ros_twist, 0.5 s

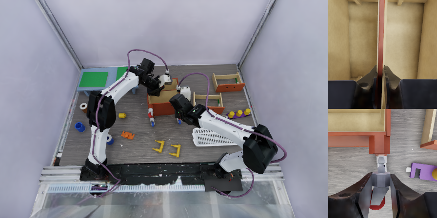R 288 -110 137, 73 5 -68, 8 -100 0, 24. L 421 9 112, 11 -62 -78, -99 -11 -5, 8. Camera -164 -24 929, 51 0 -86, -1 -100 -1

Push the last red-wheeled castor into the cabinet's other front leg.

right_twist: {linear: {x: 0.014, y: 0.000, z: 0.000}, angular: {x: 0.00, y: 0.00, z: 0.00}}
right_gripper: {position: 0.000}
left_twist: {linear: {x: 0.000, y: 0.000, z: -0.001}, angular: {x: 0.00, y: 0.00, z: 0.00}}
left_gripper: {position: 0.000}
